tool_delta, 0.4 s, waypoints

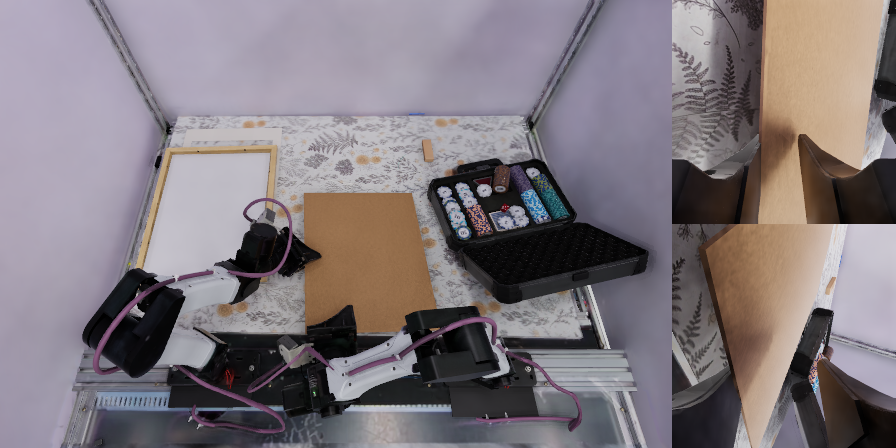R 3 877 269, -8 41 91, -1 -91 41, 55. L -80 902 434, 54 59 60, 64 -75 17, 25. Camera 954, -2 86 50, 100 2 0

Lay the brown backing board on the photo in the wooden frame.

R499485498500500500501 L509529484478509496490
